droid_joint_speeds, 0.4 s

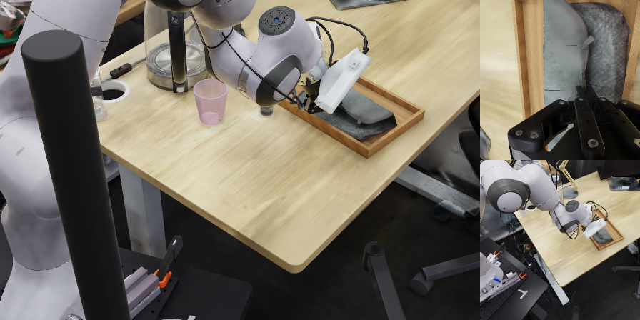R joints -27 36 1 -120 1 190 -90, 632 -322 44, 50 -26 -83, -74 37 -56, 9. Camera -594 -544 969, 70 25 -66, 34 -94 0

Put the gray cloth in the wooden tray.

[0.00, 0.01, 0.00, -0.01, 0.00, 0.02, 0.00, 1.00]
